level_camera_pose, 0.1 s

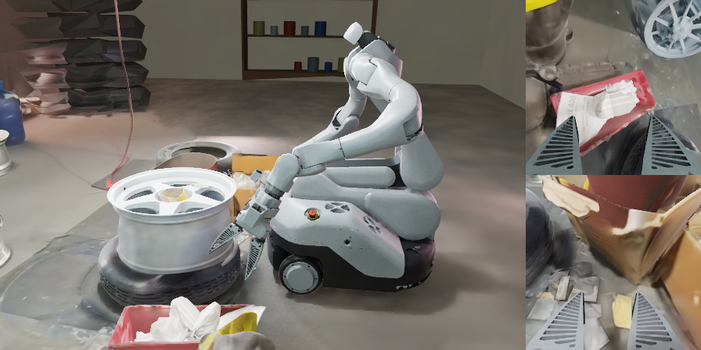R -88 956 2130, -63 76 15, 23 0 97, 84. L -99 704 1176, -52 84 -16, -82 -44 36, 118. Camera 1073, 0 34 94, 100 0 0
R478739782437576515523500597084 L475676544448584484418456536118

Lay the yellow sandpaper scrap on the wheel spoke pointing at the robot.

R480749786444582514524499597086 L475676544448584483418456536120
